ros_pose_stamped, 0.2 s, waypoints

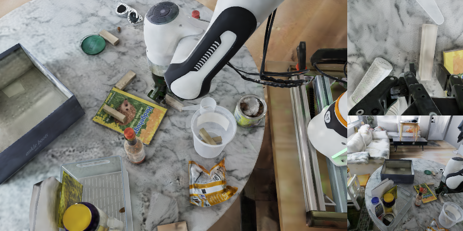R 485 -96 27, 0 0 -100, 54 84 0, 33. Camera 428 365 816, 3 -45 -89, -100 -7 0
pose: {position: {x: 0.4851, y: -0.0956, z: 0.0266}, orientation: {x: -0.281, y: -0.960, z: 0.000, w: 0.003}}
gripper: {position: 0.0329}

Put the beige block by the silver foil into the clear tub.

pose: {position: {x: 0.4852, y: -0.0956, z: 0.0266}, orientation: {x: -0.281, y: -0.960, z: 0.000, w: 0.003}}
gripper: {position: 0.0001}
